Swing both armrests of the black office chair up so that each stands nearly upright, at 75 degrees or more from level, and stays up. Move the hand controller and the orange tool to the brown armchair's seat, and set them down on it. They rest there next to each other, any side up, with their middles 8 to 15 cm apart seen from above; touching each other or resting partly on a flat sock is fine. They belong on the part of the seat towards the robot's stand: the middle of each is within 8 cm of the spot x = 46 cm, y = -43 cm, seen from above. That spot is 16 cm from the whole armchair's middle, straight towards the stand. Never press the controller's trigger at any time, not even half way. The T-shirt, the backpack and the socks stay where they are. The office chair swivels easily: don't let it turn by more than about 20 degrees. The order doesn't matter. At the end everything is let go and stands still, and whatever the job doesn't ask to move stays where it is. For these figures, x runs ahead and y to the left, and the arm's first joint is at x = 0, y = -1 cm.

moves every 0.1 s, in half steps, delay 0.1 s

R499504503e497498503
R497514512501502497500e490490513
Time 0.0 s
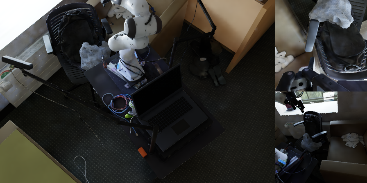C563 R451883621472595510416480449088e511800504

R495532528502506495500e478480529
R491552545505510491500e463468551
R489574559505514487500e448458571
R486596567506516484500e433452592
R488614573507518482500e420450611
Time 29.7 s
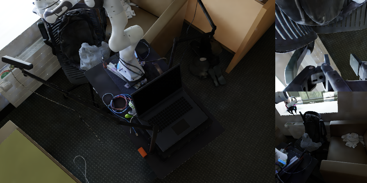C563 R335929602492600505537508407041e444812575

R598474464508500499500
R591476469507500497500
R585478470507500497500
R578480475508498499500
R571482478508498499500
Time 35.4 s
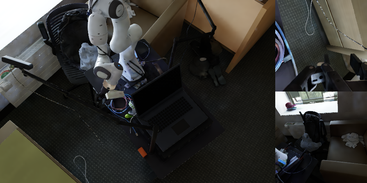C563 R443940445462584460429447454041e459793533

R685530535530350544500e533492470
R667530548525360542500e534492472
R645530557519370540500e533494475
R625528561516382537500e532494478
R603526562512394534500e530494478
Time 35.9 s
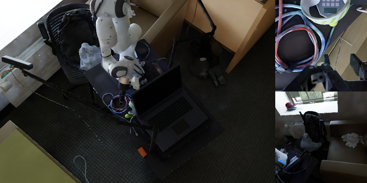C563 R480945452487584447518450415041e463792530

R585524559511408530500e529494481
R564520553509424525500e525496483
R547518543507442521500e523496483
R529514531506460515500e520496485
R515512520504474509500e516498487
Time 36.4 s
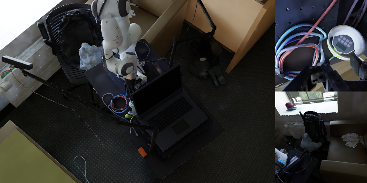C563 R492947461499585447559458431041e465792529

R506510513503484507500
R500508509504490505500
R500508509504492505500
R499508507503494503500
R499508507503494503500
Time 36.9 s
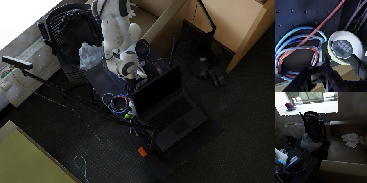C563 R493947461500585448563459434041e466792529

R498508505503496503500
R499506503
hold
hold
R500498496
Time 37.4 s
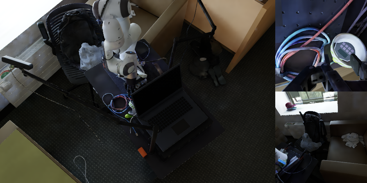C563 R493948463500586449566462435041e467791527

R500498496
R500498496
hold
hold
hold
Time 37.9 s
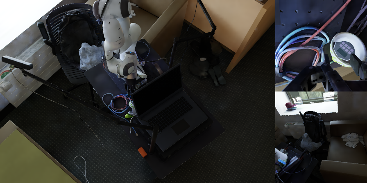C563 R493948462500586449565461435041e467791527

hold
hold
R505522496495510504500
R509542492491520508500
R505544491491520510500
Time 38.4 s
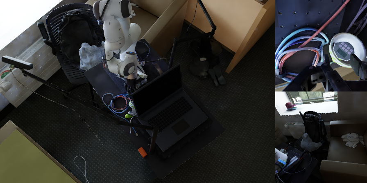C563 R495949461499585447562459433041e473792524

R495550489495514513500
R480548480497510512500
R477542473498506510500
R479532476497504508500
R480528480499502507500
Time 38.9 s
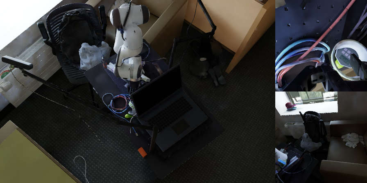C563 R496957460493584446560460430041e495793514

R484524483
R487520484e536518471
R487518484e522516471
R483516481
R483510481
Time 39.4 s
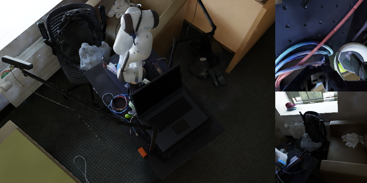C563 R495961458492585447561462430041e507797509

R486508482
R487506486
R490504487e485502485
R490502487494502501460e478498485
R488500488494504501460
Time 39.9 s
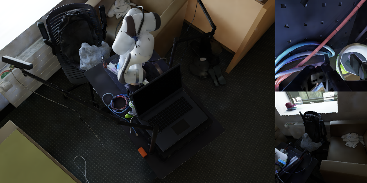C563 R495962457492585448560462430040e509798507

R487498490494502502462
R488496492494500502472
R488494492496500502482
R492494497496500502490
R493496499499500503490
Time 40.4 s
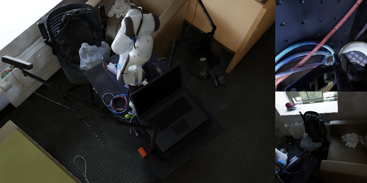C563 R494963456492584446560461430010e508799505

R494496501498502501490
R496496502
R497496503
R501496502
R503496503
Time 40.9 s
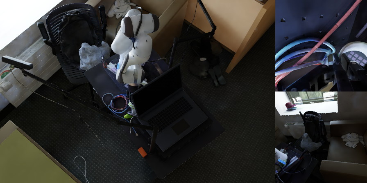C563 R493963456490584446560461430010e507798505

R504496500
R506496499
R506496498
R503498497
R503498497
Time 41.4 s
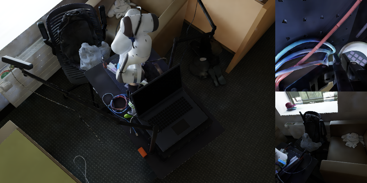C563 R493962456491584446559461429009e506798506

hold
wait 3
R491472504
R483444507
R469412514
R468390521
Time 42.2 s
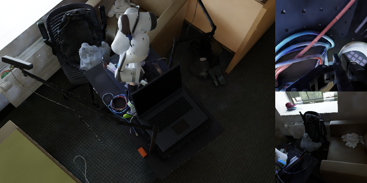C563 R489958455487583445561463430009e498795511

R464374527502500490490e299460709
R459360526502496488490e389474738
R466380517499496492490e454486701
R466404508e503492658
R466430506e528496614
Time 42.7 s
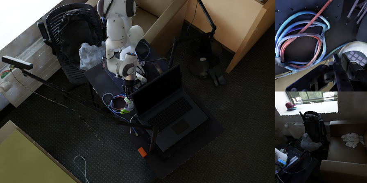C563 R486943458492584446559460429009e474790531

R471456508e531498572
R484478509
R498494510
R504500509504496500490
R505502507504496500490
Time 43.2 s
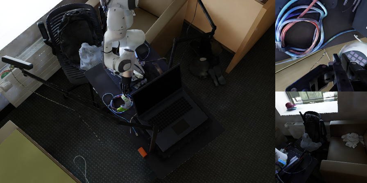C563 R482937458490582444558460429009e477790543

R504502505504496500490
R503502503
hold
hold
hold
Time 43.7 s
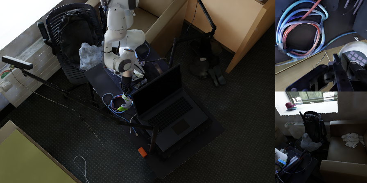C563 R482937459491583446559460429009e478790543

hold
hold
hold
hold
hold
hold
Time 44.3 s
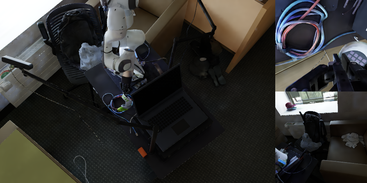C563 R482937458491583445559460429009e478790543

hold
hold
hold
hold
hold
hold
